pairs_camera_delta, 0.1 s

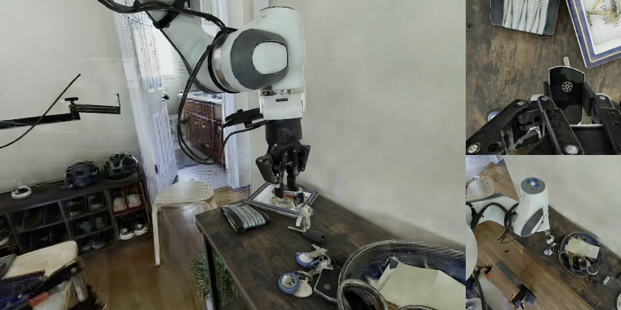R 115 75 542, 10 94 32, 82 -26 51, 34. Camera 370, -7 -94 -33

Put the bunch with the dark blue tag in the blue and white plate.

position x=-3 y=-29 z=+39 rotation rx=-0.3 ry=-10.2 rz=-1.9 grip=-34
